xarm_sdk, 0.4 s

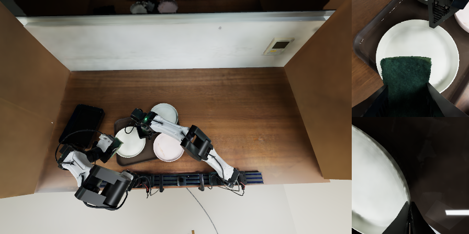R 250 213 34, -11 32 -94, 34 -88 -34, 3. L 175 356 117, 47 -39 -79, -63 -77 0, 41. Camera 21 32 913, 36 -1 -93, -3 -100 0
right.set_servo_cartesian([249.6, 212.8, 34.5, -160.1, -1.0, 21.1])
right.set_gripper_position(23)
left.set_servo_cartesian([174.7, 356.3, 116.8, -179.9, -37.7, -39.3])
left.set_gripper_position(364)

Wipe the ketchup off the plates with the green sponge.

right.set_servo_cartesian([247.9, 208.5, 23.3, -161.4, -0.3, 21.1])
right.set_gripper_position(0)
left.set_servo_cartesian([161.3, 389.0, 125.5, -179.7, -35.6, -30.9])
left.set_gripper_position(0)
